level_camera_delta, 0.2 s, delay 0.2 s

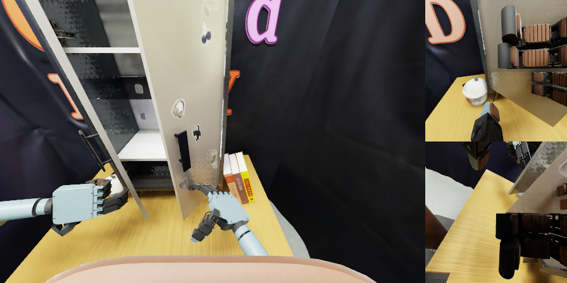R -46 468 236, -60 76 -23, 9 -23 -97, 143, tips -80 -43 124, -123 -201 95, -100 -217 87, -14 -82 61, 5 -92 52. L -415 476 318, -37 50 78, 88 -6 46, 86, tips -76 65 114, -93 163 114, -69 174 112, -12 83 61, 8 91 52. Base. Camera 755, 0 56 83, 100 0 0

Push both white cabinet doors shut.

R490489539500481501502t501500500i500500500m502503504r500500500l500500501 L532499528500498500502t500500500i500499500m501498500r500500500l500500500 B500500501
